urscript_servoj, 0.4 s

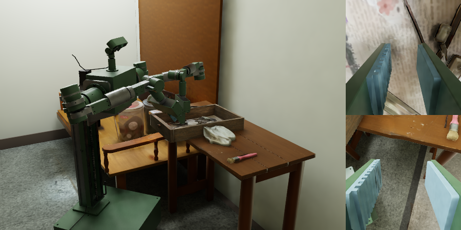R joints 19 42 0 -107 108 60 -3, 454 -200 236, 29 57 -77, 89 -45 0, 39. L joints -10 59 0 -128 -99 89 45, 328 245 53, 0 1 -100, -62 78 1, 22. Camera 944 -1614 804, -32 88 -34, 94 34 0
servoj([0.3333, 0.7345, -0.0034, -1.8708, 1.8912, 1.0401, -0.0540]) # right
rq_move(141) # right
servoj([-0.1667, 1.0303, 0.0054, -2.2299, -1.7361, 1.5559, 0.7871]) # left
rq_move(189) # left

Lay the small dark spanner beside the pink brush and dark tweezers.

rq_move(143) # right
servoj([-0.1496, 0.9925, -0.0098, -2.4477, -1.7252, 1.5426, 0.9232]) # left
rq_move(195) # left
